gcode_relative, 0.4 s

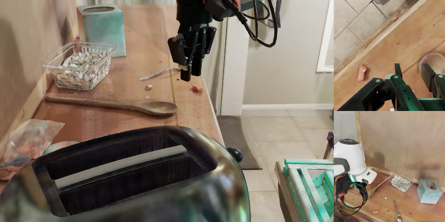R 293 -310 373, 2 -1 -100, 61 79 0, 33. Camera 323 518 702, 2 -89 -45, -100 -3 0

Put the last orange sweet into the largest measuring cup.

G91 G1 X-13.0 Y-58.1 Z0.3 A-0.1 B0.1 C-10.6 S36.3
